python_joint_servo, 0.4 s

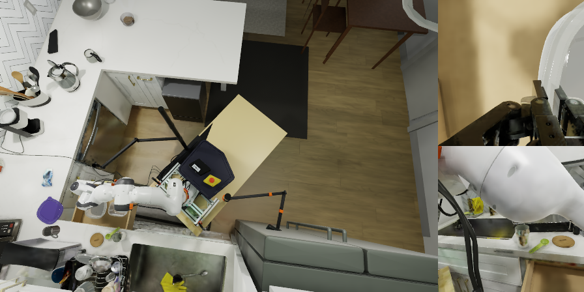R joints -48 46 -3 -86 19 131 -7, 475 -523 -126, 13 13 -98, 81 55 18, 11. Camera -145 292 1781, -21 -19 -96, -68 74 0
arm.servo_j([-0.840, 0.811, -0.052, -1.501, 0.338, 2.291, -0.120])
arm.gripper.move(0.011)

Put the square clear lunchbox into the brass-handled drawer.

arm.servo_j([-0.858, 0.861, -0.022, -1.483, 0.367, 2.348, -0.163])
arm.gripper.move(0.000)
